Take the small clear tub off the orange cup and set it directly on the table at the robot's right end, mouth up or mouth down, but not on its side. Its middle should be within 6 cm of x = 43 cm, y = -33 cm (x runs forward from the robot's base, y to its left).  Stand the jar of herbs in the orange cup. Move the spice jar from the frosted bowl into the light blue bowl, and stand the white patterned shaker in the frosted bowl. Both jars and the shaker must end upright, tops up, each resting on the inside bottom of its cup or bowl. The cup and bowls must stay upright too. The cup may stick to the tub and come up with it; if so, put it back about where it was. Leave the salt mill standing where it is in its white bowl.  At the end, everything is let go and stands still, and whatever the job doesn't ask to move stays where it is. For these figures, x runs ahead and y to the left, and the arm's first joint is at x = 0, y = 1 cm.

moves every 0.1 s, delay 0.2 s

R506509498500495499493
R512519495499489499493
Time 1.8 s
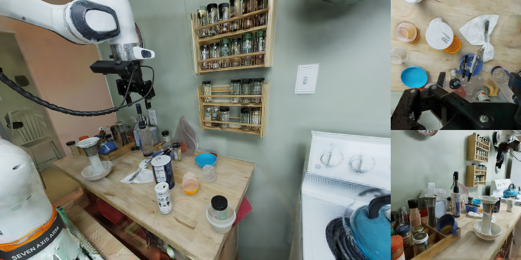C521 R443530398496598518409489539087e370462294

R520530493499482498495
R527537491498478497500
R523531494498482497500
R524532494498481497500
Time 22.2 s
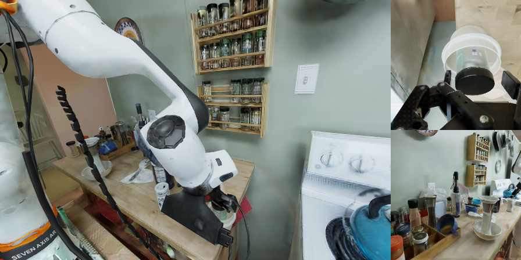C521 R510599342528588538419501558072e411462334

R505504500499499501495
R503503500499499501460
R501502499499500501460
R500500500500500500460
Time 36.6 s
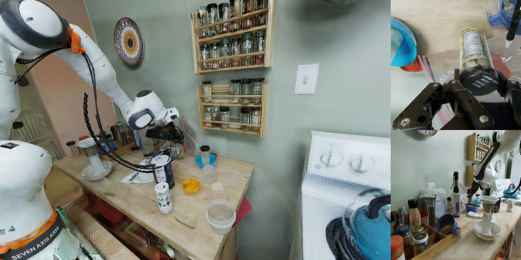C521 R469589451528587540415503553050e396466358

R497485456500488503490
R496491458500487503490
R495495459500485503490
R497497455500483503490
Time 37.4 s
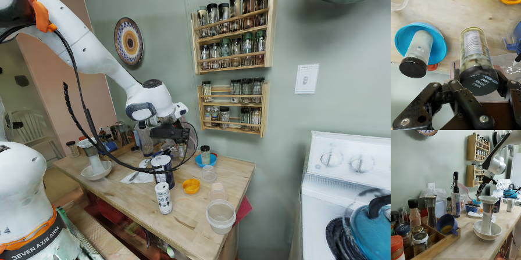C521 R476584428516589543405503530050e397460342

R499494462502487503490
R499494461502487503490
R498494461502485502490
R499496456502483502490
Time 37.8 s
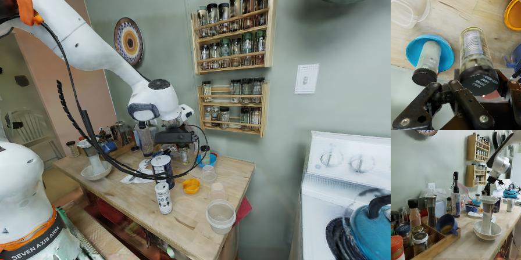C521 R480585416509589545401502516050e398459336

R498496464502487502490
R499496461501486502490
R498496461501485502490
R498496460500484502490
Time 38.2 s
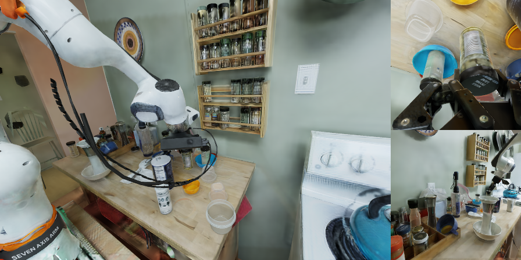C521 R483585405503588547400502503050e399458332

R499496463501486502490
R499497469501489502490
R498499477501491502490
R497501482500492502490
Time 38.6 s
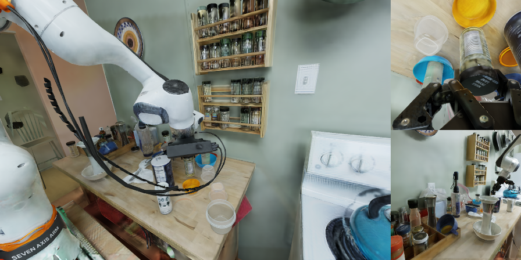C521 R485586394497588547400502490050e400458329

R497502485500493503490
R497502487499494503490
R498503487499495503490
R499504488498495502490
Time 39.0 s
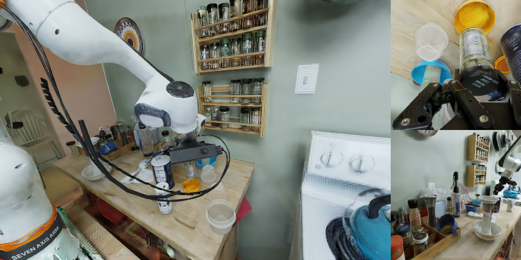C521 R486587390495588548401502485050e400458329

R499504488498495502490
R500504488498495502490
R499503490499496503490
R498502492499497503490
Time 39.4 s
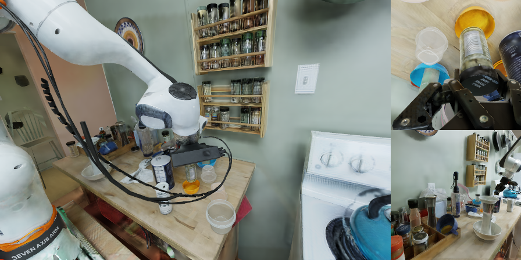C521 R486588388494588547402503481050e401458329

R497501494499498503490
R497500496499498503490
R497499497499499503490
R497499497499499503490
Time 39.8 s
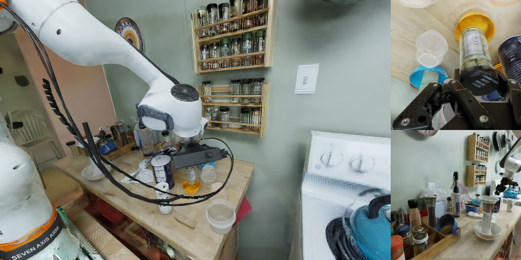C521 R487588386493588547402503480050e402459329

R498500497
R498500497
hold
hold
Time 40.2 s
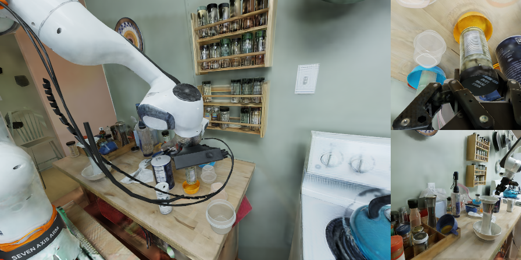C521 R486588386490588547402501479050e402459329

hold
hold
hold
hold
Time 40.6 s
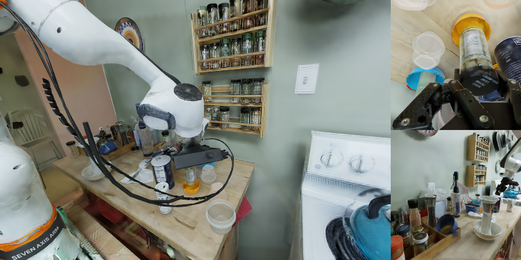C521 R486588385490588546402500479050e402459330

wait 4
R499509503
R499519505
R499527505
R500533504
R503530502
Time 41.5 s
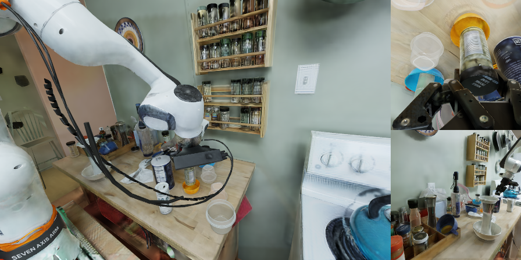C521 R485591386489588546402498479050e403459332

R505525501
R507516501500500497490
R507509502501500496490
R507504502501500496490
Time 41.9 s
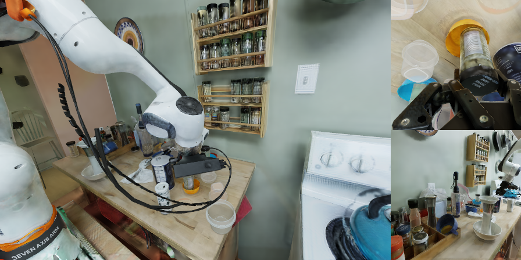C521 R484598386487588545402497479050e406461337

R506502502502500496490
R505502502501500497490
R505502501501501497490
R504503501501501497531
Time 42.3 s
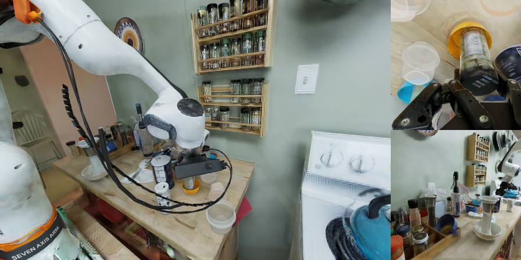C521 R485599387488588545402498479050e407461339

R502502500501500498531
R500502499500500499531
R499501497500500500522
R499491495500500500512
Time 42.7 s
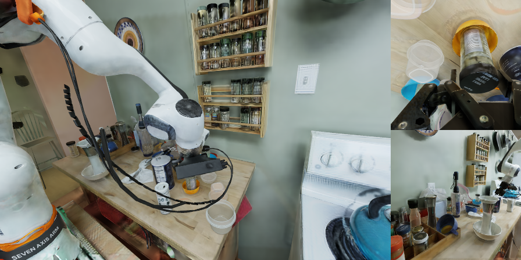C521 R486599387490588546402500479068e407461339

R499481492
R497467487496496499500
R494453482491493497500
R483454475488491496500
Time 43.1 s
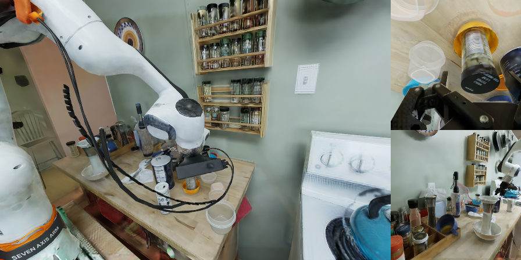C521 R487597386491589544403501477081e405461336

R471460470487490495500
R469475475491493496500
R461487473490492496500
R458496471488491495500
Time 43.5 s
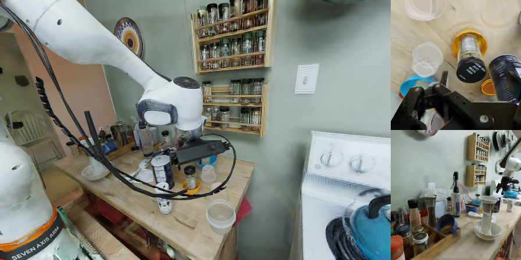C521 R485587379491595531406502467081e399458325

R464499475489493496500
R465500476490493495500
R467499476490493495500
R469499475490493494500
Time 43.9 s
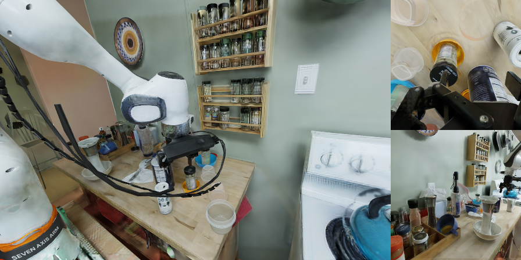C521 R476586372492598519410501457081e391457316

R475498481493495495500
R478498483494496496500
R480498484494497496500
R482499484494497496500
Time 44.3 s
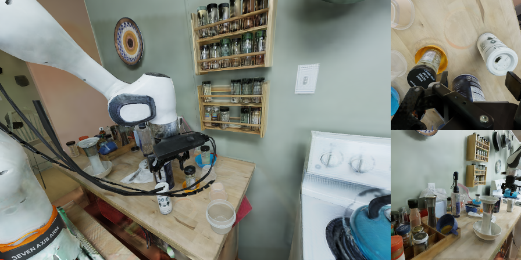C521 R469587367495599510413501450081e386457312

R483499486494498497500
R484498487495498497500
R485498487495499498500
R486498487495499498500
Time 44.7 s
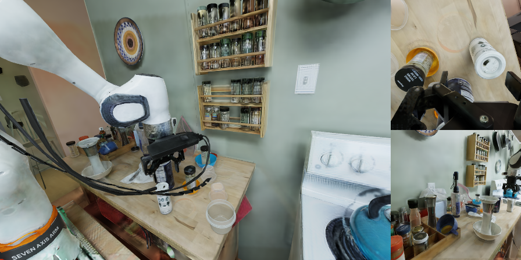C521 R466587364498600506416501446081e382457310

R486498486495499498500
R487498487496499498500
R489497489496500499500
R491497491497501499500
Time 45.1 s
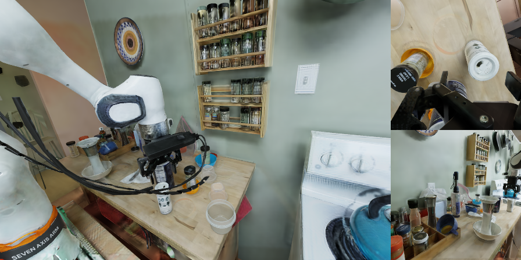C521 R464588363499600503417501444081e380457309

R492497492
R493497492
R493497492
R494497493
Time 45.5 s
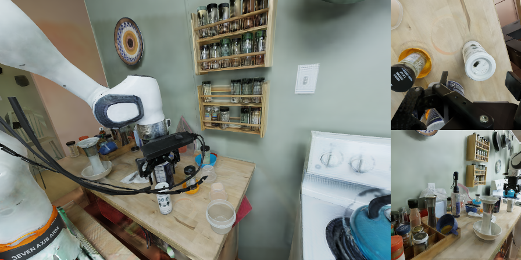C521 R463588362500600502417501444081e379457308

R496497496
R498498498
hold
hold
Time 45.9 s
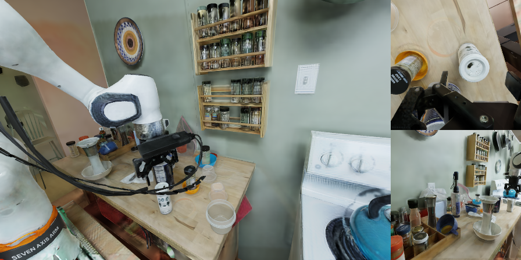C521 R462587360500600500417500445081e377458306

hold
hold
hold
hold
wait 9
